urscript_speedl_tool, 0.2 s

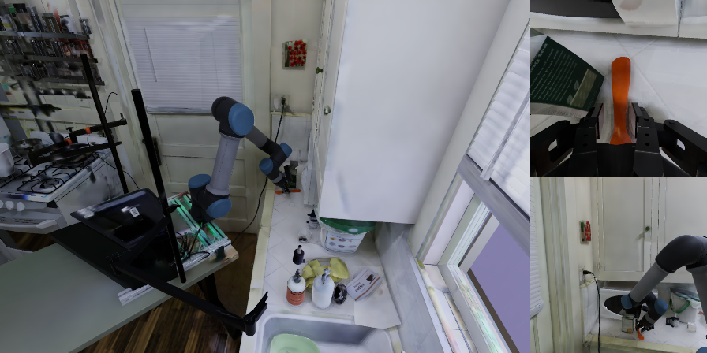R 133 1022 1313, 45 81 37, 15 34 -93, 30. Camera 1055, 0 58 81, 100 0 0

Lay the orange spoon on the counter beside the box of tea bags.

speedl(in_tool([-0.001, 0.000, -0.040, 0.00, 0.00, 0.00]), a=5)
rq_move(165)
